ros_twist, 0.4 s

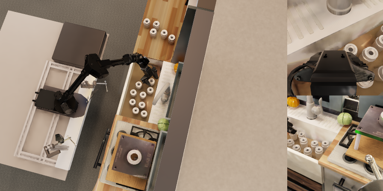R 353 233 -33, 53 -37 -76, -52 -85 5, 43. Camera 399 -114 1241, -5 20 -98, 97 24 0

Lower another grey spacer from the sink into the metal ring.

twist: {linear: {x: 0.004, y: -0.006, z: -0.015}, angular: {x: 0.00, y: 0.00, z: 0.00}}
gripper: {position: 0.042}
